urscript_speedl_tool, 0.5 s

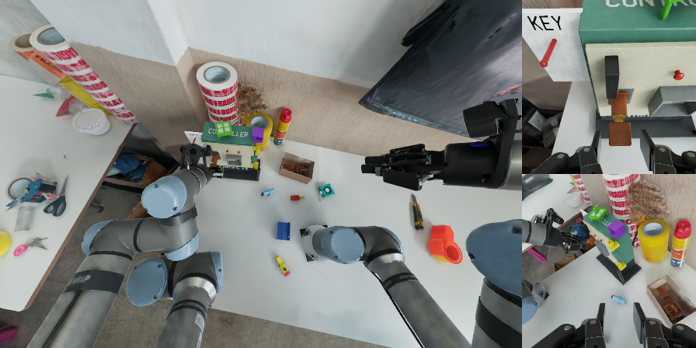R 278 309 159, -64 70 32, 65 26 72, 34. L -152 563 254, 6 80 59, 100 -2 -8, 46. Camera 762, 7 92 38, 100 -7 0

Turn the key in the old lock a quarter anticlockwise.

speedl(in_tool([0.000, 0.000, 0.000, 0.00, 0.00, 0.00]), a=5) # right
rq_move(156) # right
speedl(in_tool([-0.001, 0.000, 0.013, 0.00, 0.00, 0.00]), a=5) # left
rq_move(132) # left
